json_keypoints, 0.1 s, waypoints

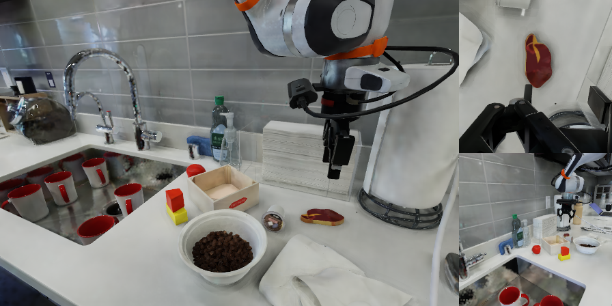R 534 -338 125, 4 1 -100, 96 26 5, 62. Camera 54 -351 353, 81 43 -40, 46 -89 -3
{"arm": {"points": [528.3, -340.0, 245.0, 494.1, -348.9, 123.3, 572.9, -327.7, 127.0]}}

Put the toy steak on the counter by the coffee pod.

{"arm": {"points": [519.8, -335.9, 253.0, 480.5, -346.7, 133.0, 559.3, -325.8, 133.0]}}
